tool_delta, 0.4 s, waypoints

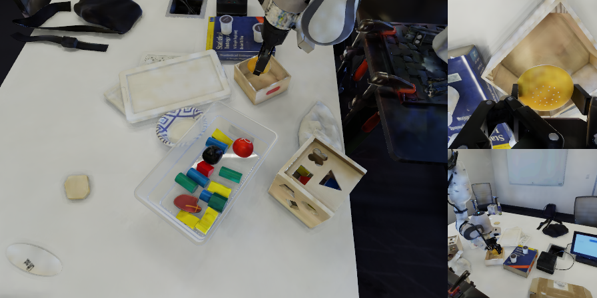R 107 569 587, -19 98 7, -29 2 -96, 72. Camera 647, -1 89 45, 100 1 0

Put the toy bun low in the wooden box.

R511508549498499498461
